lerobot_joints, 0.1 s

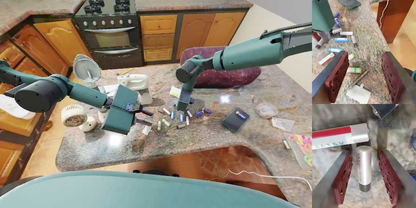R joints 24 103 126 64 136 -50 -23, 544 -106 17, 0 0 -100, -97 23 0, 25. L joints -53 63 37 -135 -138 0 29, 381 47 160, 0 -82 -58, -100 0 0, 33. Base. Head 5 57. Camera 211 7 523, 55 4 -83, 9 -100 1
{"right_j1.pos": 24.2, "right_j2.pos": 103.3, "right_j3.pos": 126.4, "right_j4.pos": 64.0, "right_j5.pos": 135.8, "right_j6.pos": -50.2, "right_j7.pos": -23.0, "right_grip.pos": 30, "left_j1.pos": -52.9, "left_j2.pos": 63.1, "left_j3.pos": 37.2, "left_j4.pos": -135.1, "left_j5.pos": -137.9, "left_j6.pos": 0.4, "left_j7.pos": 29.0, "left_grip.pos": 38, "forward.pos": 0.0, "left.pos": 0.0, "turn_left.pos": 0.0, "pan.pos": 4.7, "tilt.pos": 57.2}

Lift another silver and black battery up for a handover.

{"right_j1.pos": 24.1, "right_j2.pos": 103.4, "right_j3.pos": 126.2, "right_j4.pos": 64.0, "right_j5.pos": 135.8, "right_j6.pos": -50.0, "right_j7.pos": -22.9, "right_grip.pos": 18, "left_j1.pos": -52.9, "left_j2.pos": 63.1, "left_j3.pos": 37.2, "left_j4.pos": -135.1, "left_j5.pos": -137.9, "left_j6.pos": 0.4, "left_j7.pos": 29.0, "left_grip.pos": 37, "forward.pos": 0.0, "left.pos": 0.0, "turn_left.pos": 0.0, "pan.pos": 4.7, "tilt.pos": 57.1}
